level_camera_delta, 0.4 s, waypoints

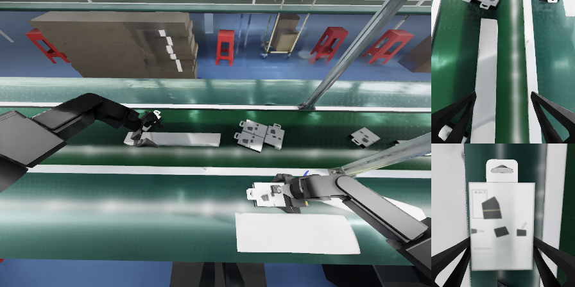R 264 554 75, -34 94 1, 2 -1 100, 94. L -253 452 303, 58 82 0, 0 0 -100, 98. Base. Camera 590, 0 86 51, 100 0 0

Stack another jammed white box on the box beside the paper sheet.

R500500500500500500506 L500500500500500500502 B500500500
